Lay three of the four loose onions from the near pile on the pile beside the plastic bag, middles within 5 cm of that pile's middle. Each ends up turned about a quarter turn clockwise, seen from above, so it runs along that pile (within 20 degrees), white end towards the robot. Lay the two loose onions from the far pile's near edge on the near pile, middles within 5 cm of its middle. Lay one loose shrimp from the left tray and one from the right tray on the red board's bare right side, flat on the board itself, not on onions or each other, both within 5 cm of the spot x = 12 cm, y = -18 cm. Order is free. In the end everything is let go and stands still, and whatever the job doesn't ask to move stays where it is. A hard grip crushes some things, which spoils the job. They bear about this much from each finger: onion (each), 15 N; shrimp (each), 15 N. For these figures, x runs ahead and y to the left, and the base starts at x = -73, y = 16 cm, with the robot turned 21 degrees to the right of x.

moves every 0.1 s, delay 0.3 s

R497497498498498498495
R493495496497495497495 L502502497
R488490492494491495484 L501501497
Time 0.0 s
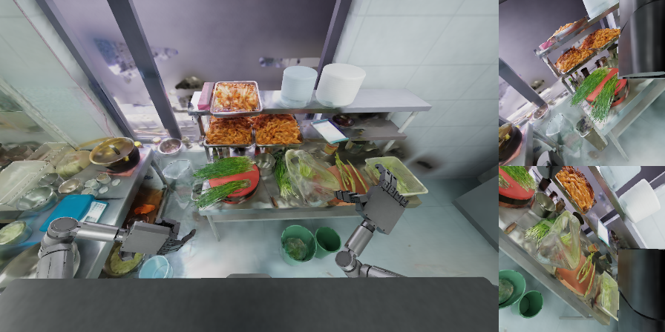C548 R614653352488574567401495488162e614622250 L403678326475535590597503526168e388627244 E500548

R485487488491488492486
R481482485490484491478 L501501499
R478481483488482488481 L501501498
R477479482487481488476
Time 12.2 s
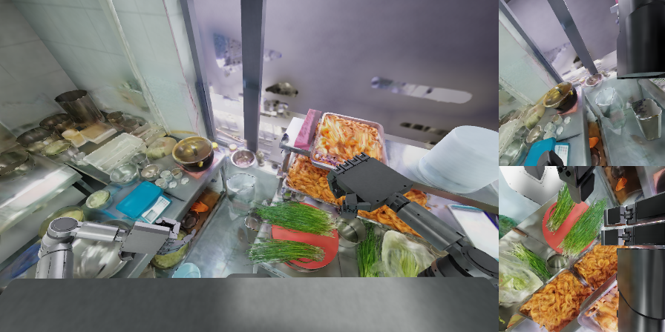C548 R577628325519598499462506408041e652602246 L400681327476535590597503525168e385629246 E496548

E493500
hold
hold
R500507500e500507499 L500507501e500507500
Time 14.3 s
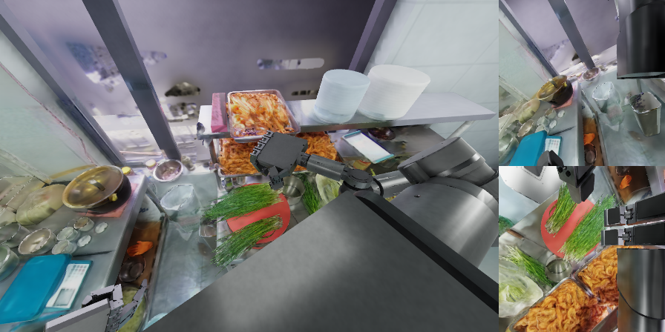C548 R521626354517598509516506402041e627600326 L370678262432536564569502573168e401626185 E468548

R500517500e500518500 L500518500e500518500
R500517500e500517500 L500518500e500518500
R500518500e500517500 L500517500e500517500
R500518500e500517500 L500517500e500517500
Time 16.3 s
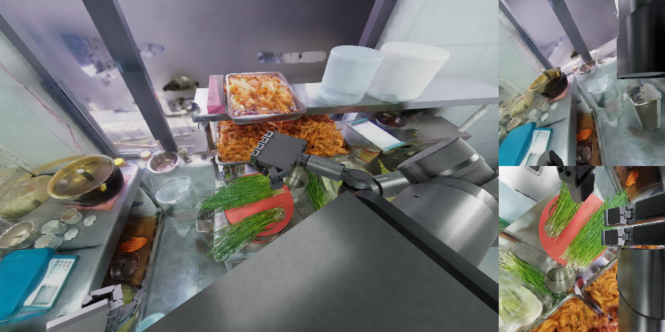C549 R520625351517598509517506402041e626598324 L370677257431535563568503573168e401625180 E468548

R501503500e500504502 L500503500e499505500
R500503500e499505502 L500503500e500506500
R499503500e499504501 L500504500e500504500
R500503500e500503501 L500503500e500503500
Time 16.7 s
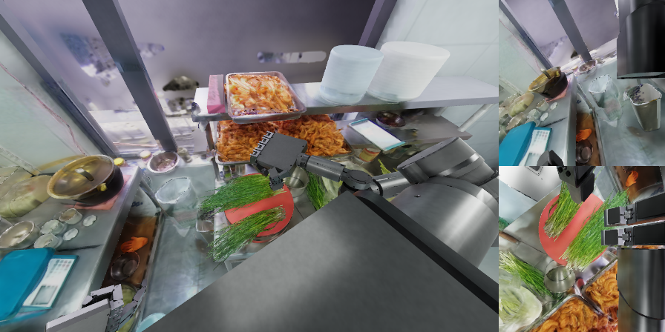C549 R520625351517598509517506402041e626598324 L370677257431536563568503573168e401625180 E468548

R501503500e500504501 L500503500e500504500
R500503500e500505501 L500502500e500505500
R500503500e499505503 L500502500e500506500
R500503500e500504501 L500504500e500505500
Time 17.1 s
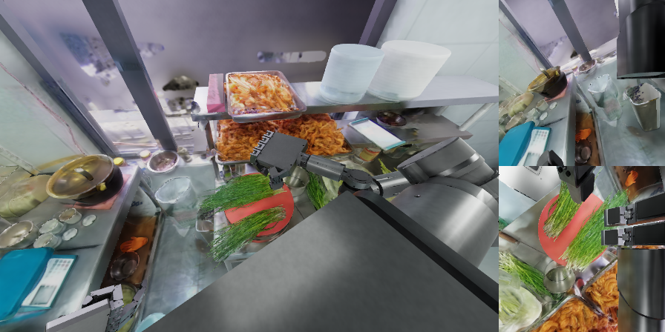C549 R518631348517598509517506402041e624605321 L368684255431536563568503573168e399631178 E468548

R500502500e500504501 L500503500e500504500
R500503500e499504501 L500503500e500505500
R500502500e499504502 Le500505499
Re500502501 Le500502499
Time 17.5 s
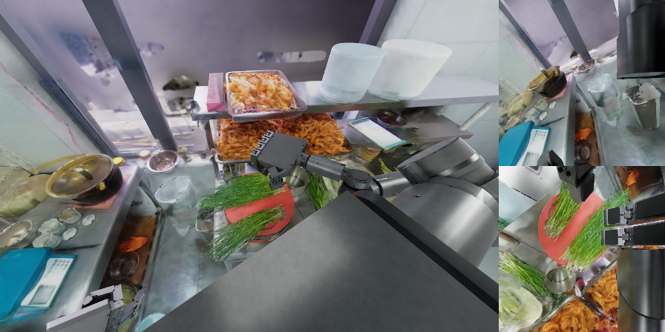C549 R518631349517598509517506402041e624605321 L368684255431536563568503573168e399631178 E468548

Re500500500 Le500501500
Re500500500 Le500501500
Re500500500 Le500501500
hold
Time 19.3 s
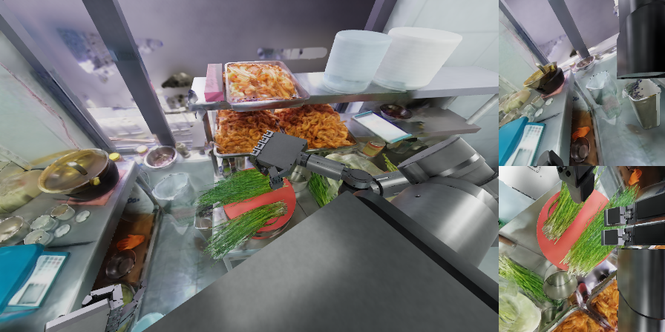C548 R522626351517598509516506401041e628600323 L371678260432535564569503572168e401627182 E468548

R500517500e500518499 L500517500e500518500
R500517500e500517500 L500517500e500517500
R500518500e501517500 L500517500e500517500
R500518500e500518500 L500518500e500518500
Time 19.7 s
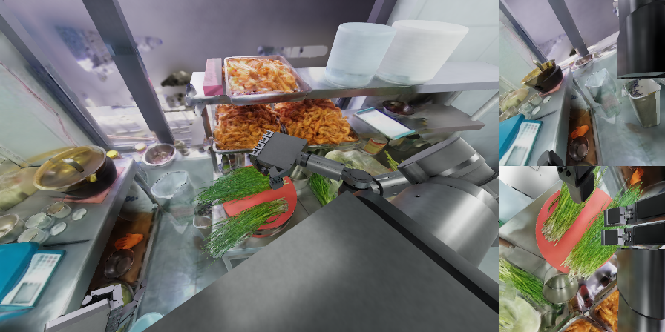C547 R520628355517598509516507401041e625602327 L368680263432535564569503572168e398629186 E468548

R500517500e500518500 L500518500e500518500
R500517500e500517500 L500518500e500517500
R500518500e501517500 L500517500e500517500
R500518500e500517500 L500517500e500518500
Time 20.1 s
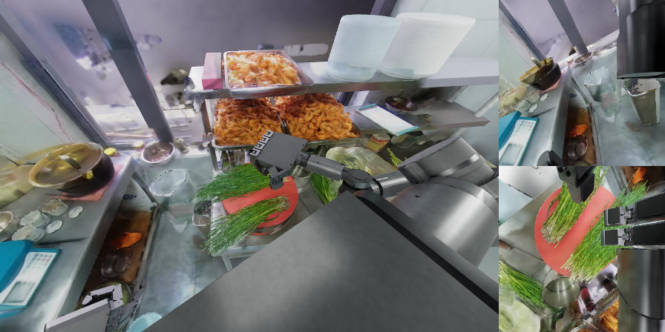C548 R520629351517598509517506402041e625603324 L369681258431535563568503573168e400629181 E468548

R500517500e500518500 L500518500e500518500
R500517500e500518500 L500518500e500518500
R500518500e500517500 L500517500e500517500
R500518500e500517500 L500517500e500517500
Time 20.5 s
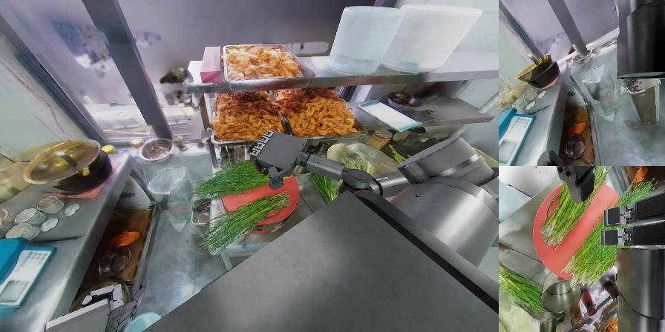C548 R527629350517598509515506401041e632603321 L375682259432536564570503572168e404630182 E468548

R500517500e500517500 L500517500e500517500
R500517500e500518500 L500518500e500518500
R500518500e500518500 L499518500e500518500
R500518500e500517500 L500517500e500517500
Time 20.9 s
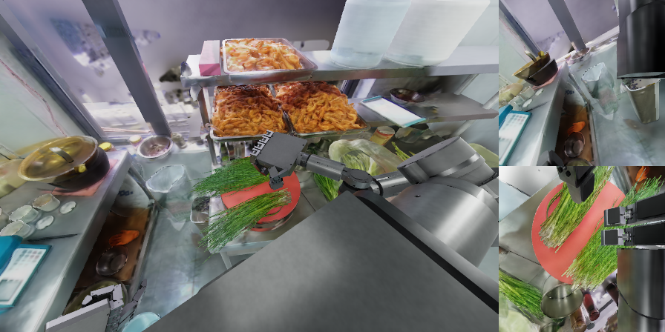C547 R522626354517598509516506401041e628600325 L371678262432536564569503572168e401627184 E468548

R500517500e500517500 L500517500e500517500
R500517500e500518500 L500518500e500518500
R500518500e500518500 L500518500e500518500
R500512500e501511500 L500511500e500511500
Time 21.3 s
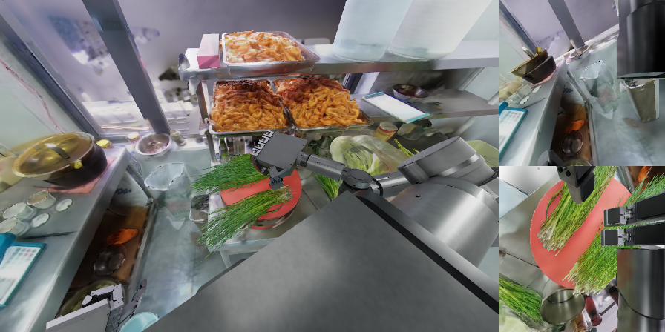C548 R518633354517598509516506402041e624607326 L367685261431535563568503573168e398633184 E468548

R500505500e500505500 L500505500e500505500
R500502500e500503500 L500503500e500503500
R501503500e500504500 L500503500e500504500
R500503500e500504501 L500503500e500505500
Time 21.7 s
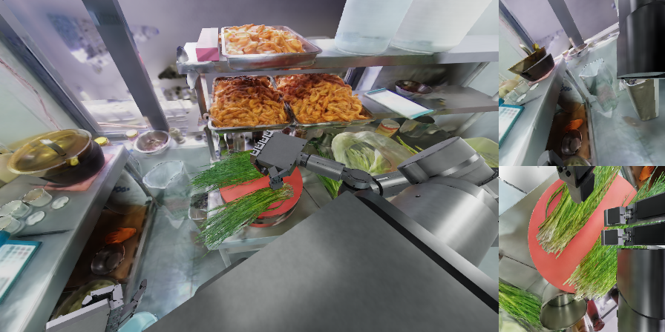C548 R518627352517598509515506401041e623601323 L366680261432536564570503572168e395628184 E468548

R500503500e499505503 L500502500e500506500
R500503500e500504501 L500503500e500505500
R500503500e500504501 L500503500e500504499
R500503500e499504501 L500503500e500505500
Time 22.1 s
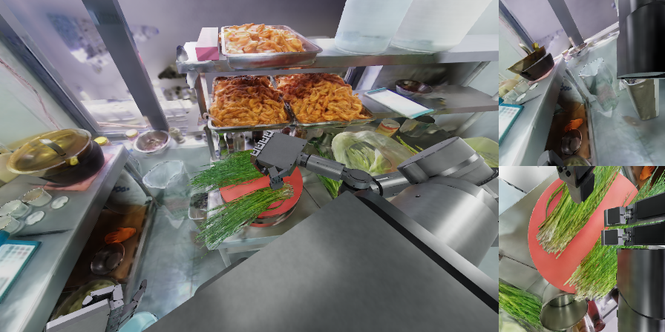C548 R518628352517598509515506401041e623601322 L365680261432536564570503572168e395628184 E468548

R500503500e500505502 L500502500e500506500
R500503500e500504501 L500503500e500505500
R500503500e500503500 L500503500e500504500
R500503500e500504501 L500503500e500505500
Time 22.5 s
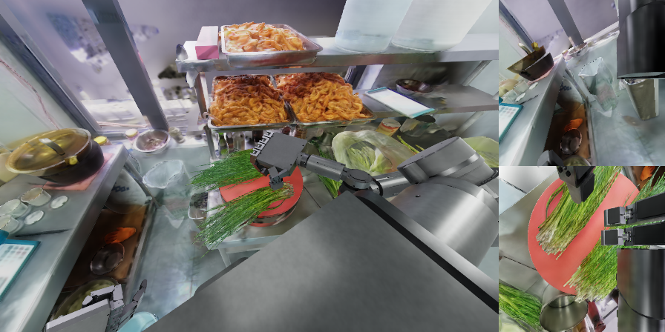C548 R518628352517598509515506401041e623601322 L365680261432536564570503572168e395628184 E468548

R500503500e500504502 L500502500e500506500
R500503500e500504501 L500503500e500504500
R500503500e500503500 L500503500e500504499
R500503500e500504501 L500503500e499504500
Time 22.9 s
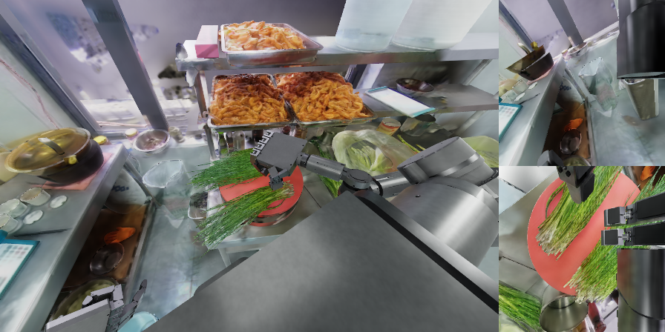C548 R519627352517598509516506401041e625601324 L368679259432535564569503572168e399627182 E468548

R501503500e500505502 L500502500e500506500
R500503500e500505502 L500502500e500507500
R499502500e500503501 L500503500e500503500
Re500501500 Le500501500
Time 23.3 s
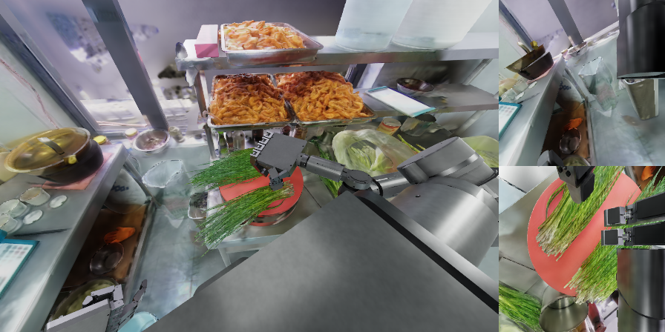C548 R519628352517598509516506402041e625601324 L368680259431536563569503573168e399627182 E468548

Re500501500 Le500501500
Re500500500 Le500501500
Re500500500 Le500501500
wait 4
R499505503499499501500
R497510506498498502500
R496518512497496503495
R493523517495495504495
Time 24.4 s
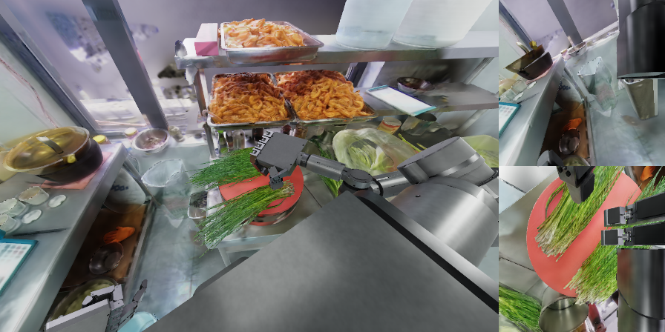C548 R519627351516598509517506402041e625600324 L369679259432536564569503572168e399627182 E468548

R494529519495495503492
R493530519495494504493
R497528514496496503500
R498524510498499502500
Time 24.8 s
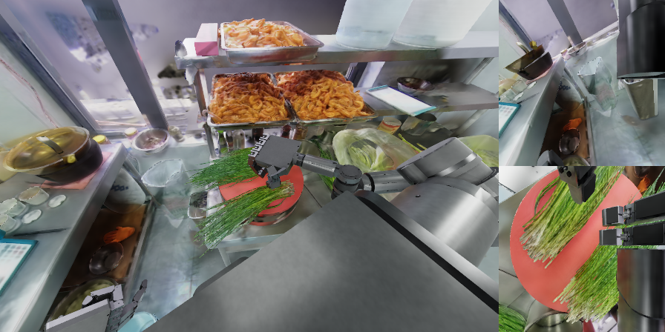C548 R516635356510599503524501403035e628600321 L369679259432536564569503572168e399627182 E468548

R499517506
R498511502499500501500
R499506501
hold
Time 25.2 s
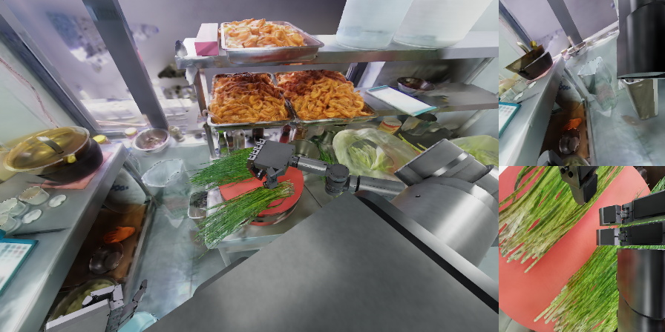C548 R514645361506600499529498404031e624609312 L369679259432536564569503572168e399627182 E468548

hold
hold
hold
R500503499
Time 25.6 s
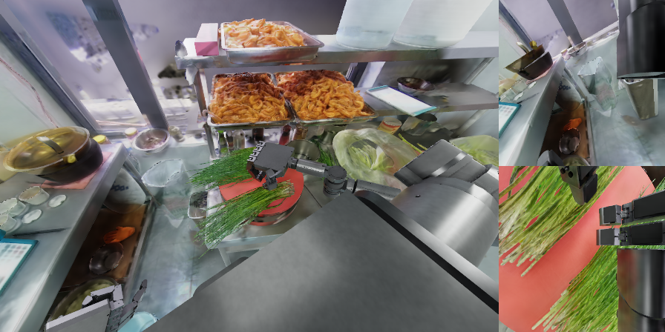C548 R514648362505600498529497404031e621613308 L369679259432536564569503572168e399627182 E468548

R500506499499500501500
R501510498
R501513498
R500511499
R500508499
R500506500
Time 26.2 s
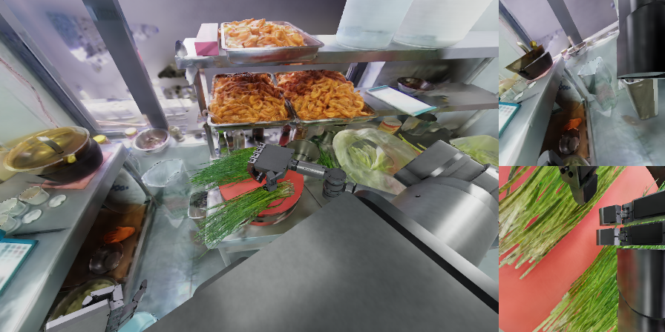C548 R514651362505600498530497405031e619616303 L369679259432536564569503572168e399627182 E468548

R500504500
R500502500499500500495
R500501500499500500495
R500502500500500500489
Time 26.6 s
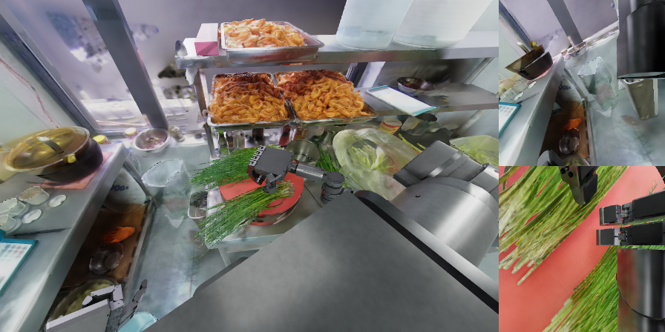C548 R514654361504600498529497404031e616619299 L369679259432536564569503572168e399627182 E468548

R499502499500500500490
R500502500500500500493
R500503500500500500495
hold
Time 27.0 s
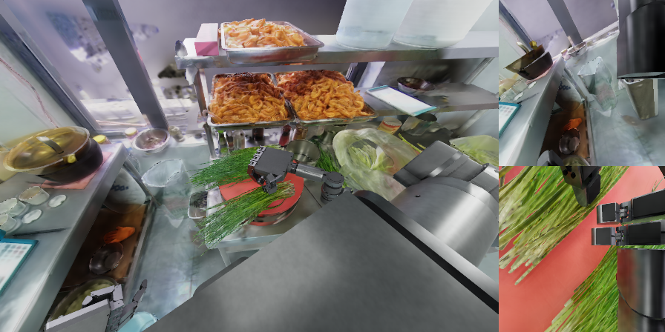C548 R514654362505600497529496404019e615619298 L369679259432536564569503572168e399627182 E468548

hold
R501497500
R501493500
R503488498
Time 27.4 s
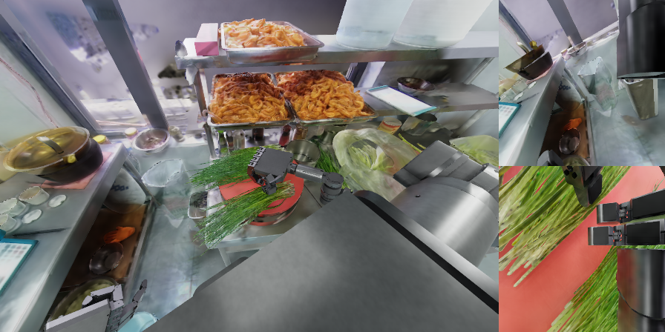C548 R514655361504600497529496404014e615619298 L369679259432536564569503572168e399627182 E468548

R506483496
R508485494
R509487493
R506493496
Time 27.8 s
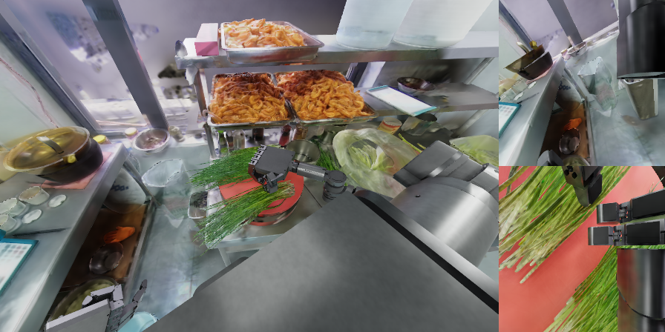C548 R515651361504600496529495404014e619616301 L369679259432536564569503572168e399627182 E468548

R502499499
hold
hold
hold
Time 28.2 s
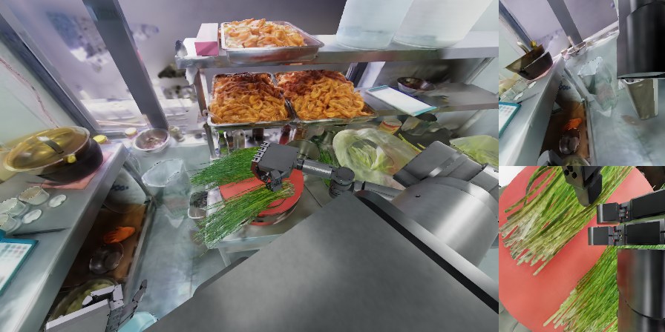C548 R518646359504600497529496404014e626611304 L369679259432536564569503572168e399627182 E468548

R506499501501503500500
R512498503502506499500
R523496505502511499500
R532494507503515499500
R541493508504519498500
R549491509505523498500
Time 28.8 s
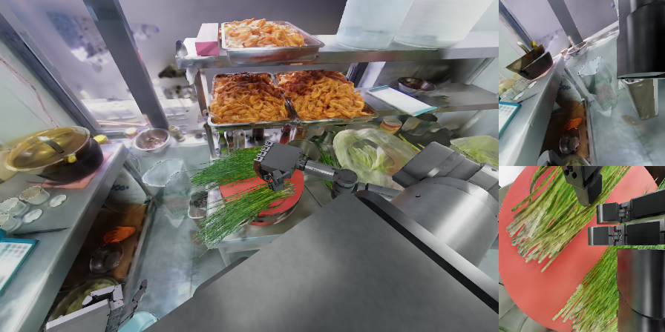C548 R521645360505600498522497403014e628610301 L369679259432536564569503572168e399627182 E468548

R551491509505524498500
R551492510505525499500
R554496509504525499500
R555500507503524499500e500494473
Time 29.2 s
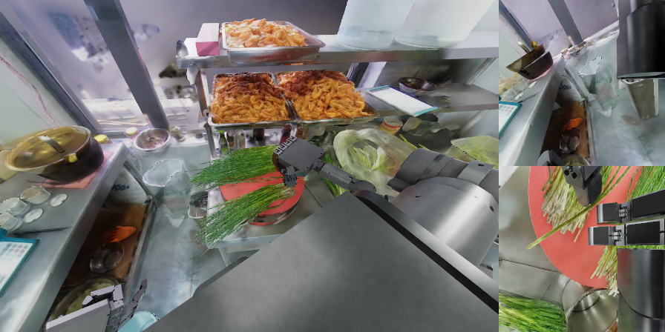C548 R541641365508600505491505401014e634606289 L369679259432536564569503572168e399627182 E468548

R556504507502523499500e500494477
R557507506502523499500
R557508506502523499500
R557509506501523499500
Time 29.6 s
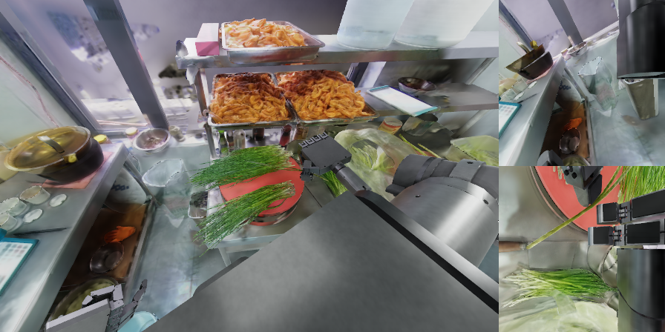C548 R564639369512599508455512412014e634605275 L369679259432536564569503572168e399627182 E468548

R556509506502524499500
R554510506502525498500
R550513507502525497500
R545515507502525496500e476523514
